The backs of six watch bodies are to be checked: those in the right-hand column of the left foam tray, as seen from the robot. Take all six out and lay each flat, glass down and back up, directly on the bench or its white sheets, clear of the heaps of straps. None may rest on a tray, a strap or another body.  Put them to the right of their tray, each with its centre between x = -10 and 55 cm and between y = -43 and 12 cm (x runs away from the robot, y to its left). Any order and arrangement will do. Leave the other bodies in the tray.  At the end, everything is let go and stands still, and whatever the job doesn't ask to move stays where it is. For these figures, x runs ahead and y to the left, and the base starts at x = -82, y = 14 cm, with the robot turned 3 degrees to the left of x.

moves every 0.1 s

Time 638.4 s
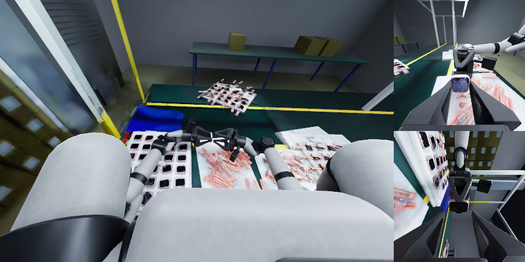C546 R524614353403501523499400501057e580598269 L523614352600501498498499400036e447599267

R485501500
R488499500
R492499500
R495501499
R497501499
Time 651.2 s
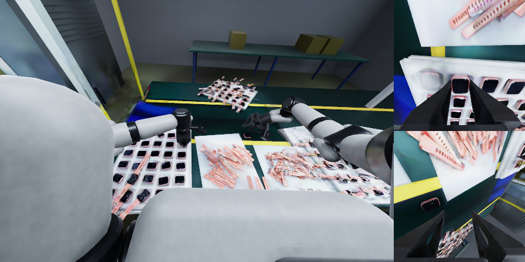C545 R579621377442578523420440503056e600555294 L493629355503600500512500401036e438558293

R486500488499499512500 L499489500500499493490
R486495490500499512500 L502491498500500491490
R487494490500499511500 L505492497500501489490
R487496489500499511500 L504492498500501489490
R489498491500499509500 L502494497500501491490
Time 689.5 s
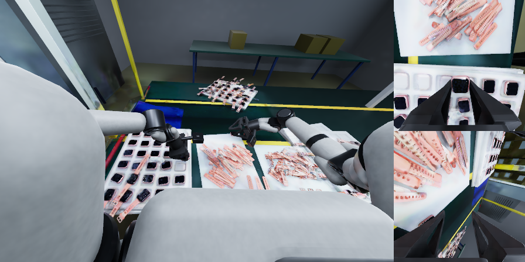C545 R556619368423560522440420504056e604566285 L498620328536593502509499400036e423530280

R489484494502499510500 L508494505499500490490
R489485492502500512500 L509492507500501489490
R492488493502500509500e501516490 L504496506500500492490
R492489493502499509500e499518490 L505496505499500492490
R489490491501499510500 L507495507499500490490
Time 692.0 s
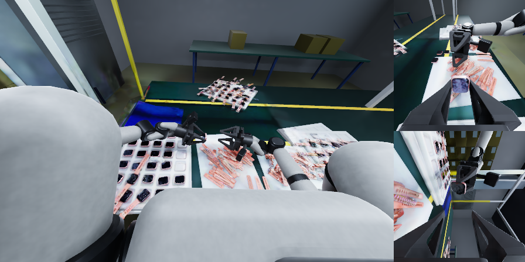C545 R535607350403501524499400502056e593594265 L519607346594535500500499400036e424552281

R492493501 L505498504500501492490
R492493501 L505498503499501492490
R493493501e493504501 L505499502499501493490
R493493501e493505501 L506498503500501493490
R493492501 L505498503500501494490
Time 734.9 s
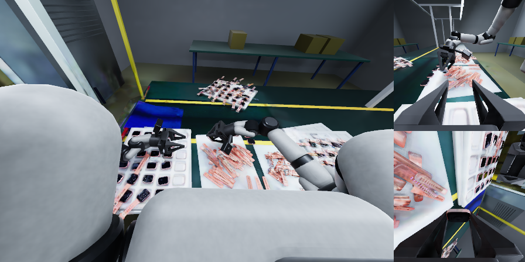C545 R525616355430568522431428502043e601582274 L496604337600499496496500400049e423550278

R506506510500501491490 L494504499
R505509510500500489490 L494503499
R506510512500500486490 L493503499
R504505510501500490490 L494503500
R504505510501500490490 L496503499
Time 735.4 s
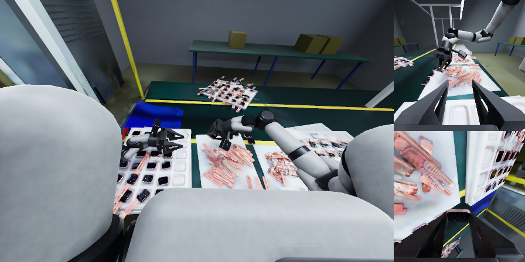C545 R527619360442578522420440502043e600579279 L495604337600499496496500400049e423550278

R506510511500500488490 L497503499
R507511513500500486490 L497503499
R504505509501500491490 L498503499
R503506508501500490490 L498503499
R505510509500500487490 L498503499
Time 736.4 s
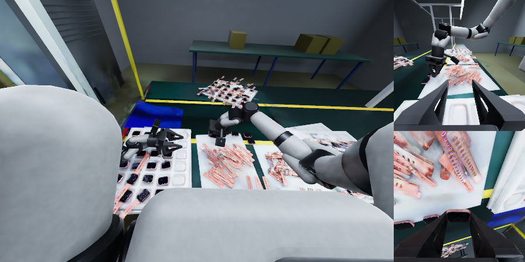C545 R532628368477595520403476503043e592573290 L494605337600500497497500400049e423550278

R505508509500500486490
R503508508501500486490
R502504506501500492490
R501505504500500494490
R504508503500500494490
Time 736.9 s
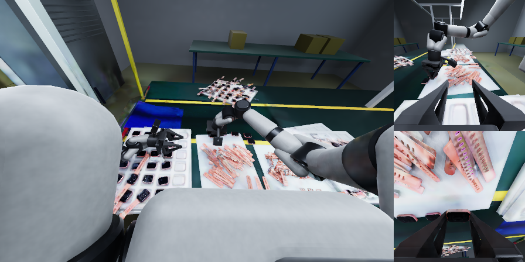C545 R533632371494598520400493503043e587571295 L494605337600500497497500400049e423550278

R503509502500500493490
R502506502500500494490
R502506502501500496490
R502505502
R502507500
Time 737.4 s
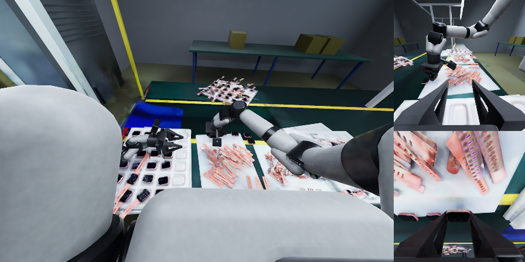C545 R534634372500598521400499503043e585571296 L494605337600500497497500400049e423550278

R500507499
R501508499
R501508499
R500507499
R500507499
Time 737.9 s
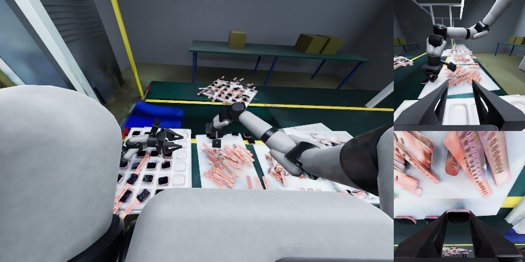C545 R534636372500598521400500503043e584571296 L494605337600500497497500400049e423550278

R501507499
R501506499
R501506499
R500506500
R501506499
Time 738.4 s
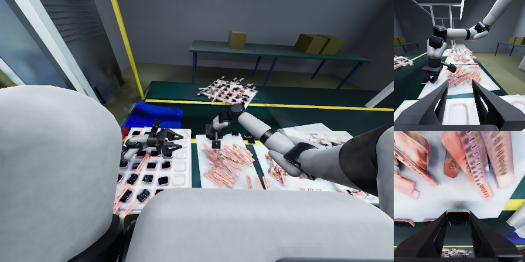C545 R534638372500598521400499503043e583572296 L494605337600500497497500400049e423550278

R501505499
R501505499
R501504500
R501503499
R501502499
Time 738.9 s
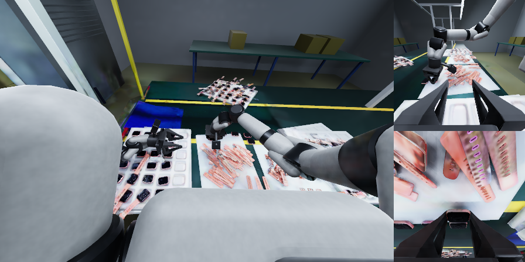C545 R534640372500598521400499503043e583573296 L494605337600500497497500400049e423550277

R501502500
R501502500
hold
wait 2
R500501500500500500515
R500502500500500500515
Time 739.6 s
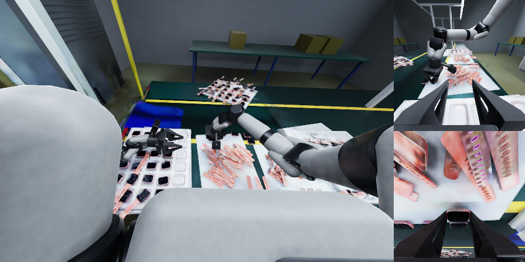C545 R534640372500598521400500503050e583573296 L494605337600500497497500400049e423550277

R500501500500500500512
hold
R499497500
R500495499
R500489500
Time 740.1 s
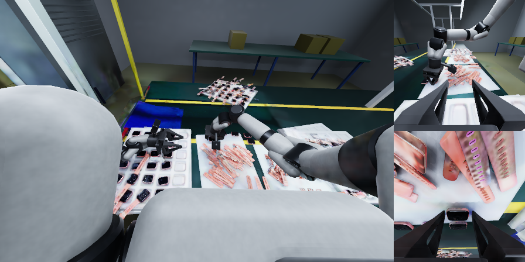C545 R534640372500598520400499503056e583572296 L494605337600500497497500400049e423550277

R500484500
R501480501
R502477501
R502475499
R502473498
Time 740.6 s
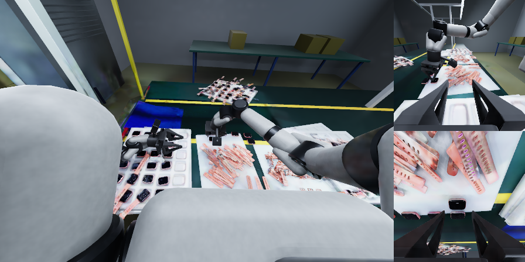C545 R533631371500598520400499503056e586570296 L494605337600500497497500400049e423550277

R502474497
R502475496
R502481496e511482502
R502486498e510481503
R503490501
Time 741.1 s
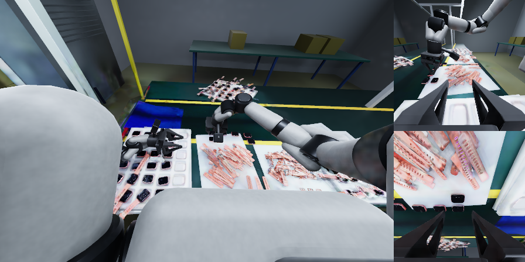C545 R534622369501598520400500503056e591564296 L494605337600500497497500400049e423550278

R502494502
R499497500
R498498500
R498498500
R498498500
hold
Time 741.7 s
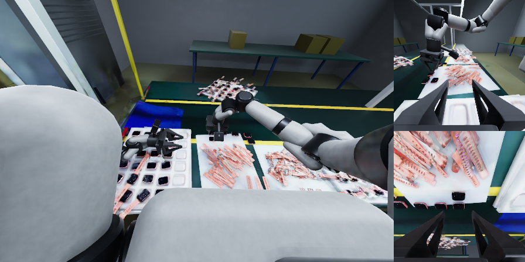C545 R534620369501598520400500503056e591563296 L494605337600500497497500400049e423550278

hold
hold
hold
hold
hold
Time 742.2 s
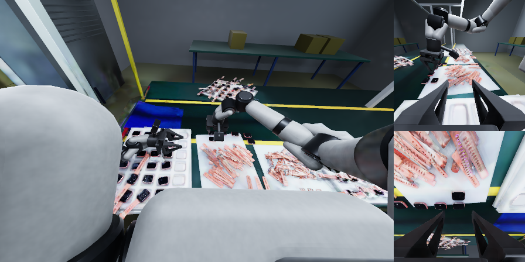C545 R534620369500598521400500503056e591563296 L494605337600500497497500400049e423550278

hold
hold
hold
hold
hold
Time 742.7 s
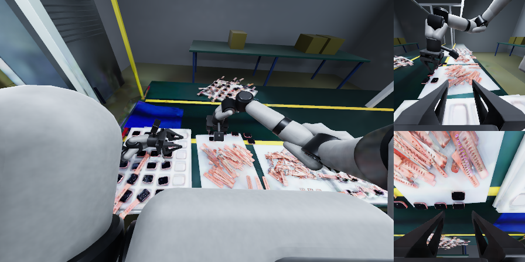C545 R534620369500598521400500503056e591563296 L494605337600500497497500400049e423550278

hold
hold
hold
hold
hold
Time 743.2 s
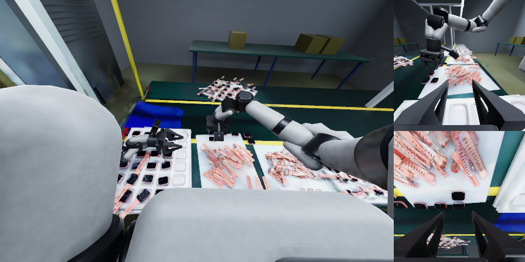C545 R534620369500598521400500503056e591563296 L494605337600500497497500400049e423550278

done
